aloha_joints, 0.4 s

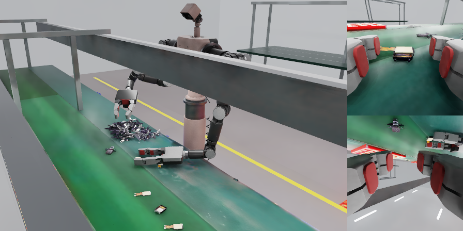R joints -89 101 -95 108 46 -69 -59, 501 -90 169, 47 80 -36, -86 51 1, 56. L joints -90 -90 142 -11 -20 -74 3, 515 220 24, 84 -53 -9, -53 -84 -3, 106. Torso joints 92. Base. Camera 1057 1717 855, -43 -83 -34, -89 46 0
[-1.576, -1.565, 2.473, -0.200, -0.349, -1.291, 0.058, 1.00, -1.553, 1.760, -1.662, 1.879, 0.801, -1.212, -1.031, 0.53, 0.092, 0.000, 0.000, 0.000]

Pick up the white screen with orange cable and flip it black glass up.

[-1.577, -1.565, 2.472, -0.201, -0.353, -1.287, 0.058, 1.00, -1.554, 1.760, -1.662, 1.878, 0.801, -1.212, -1.032, 0.52, 0.092, 0.000, 0.000, 0.000]
